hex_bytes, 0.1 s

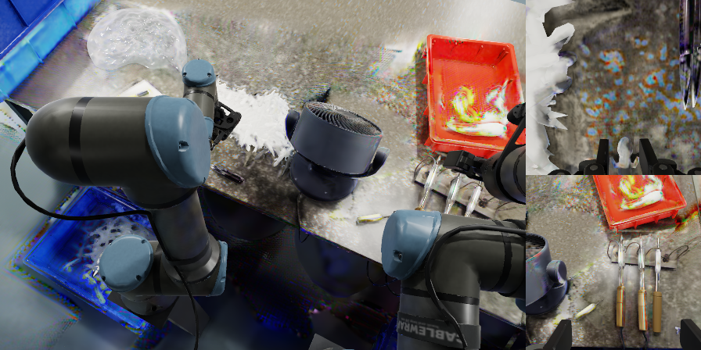R 376 599 312, 19 87 44, 91 1 -42, 88. L -152 996 634, 0 100 0, -51 0 -86, 29. Camera 1022, 0 88 47, 100 0 0

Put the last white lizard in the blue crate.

8008008008008008000008027FE814800800800AE2
